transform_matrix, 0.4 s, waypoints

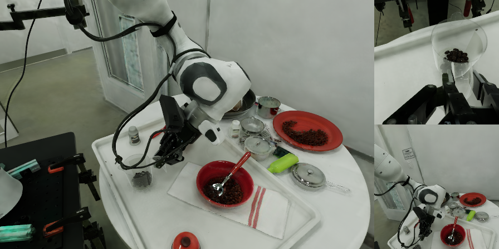R 418 -41 104, -65 12 -75, 20 98 -1, 24. Camera 308 -486 587, 33 72 -61, 91 -42 0
matrix: -0.735 0.201 -0.647 0.418 0.158 0.980 0.124 -0.041 0.659 -0.011 -0.752 0.104; gripper: 0.024

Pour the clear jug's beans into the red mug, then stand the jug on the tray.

matrix: -0.843 0.379 -0.381 0.486 0.380 0.922 0.075 -0.006 0.380 -0.082 -0.921 0.175; gripper: 0.000
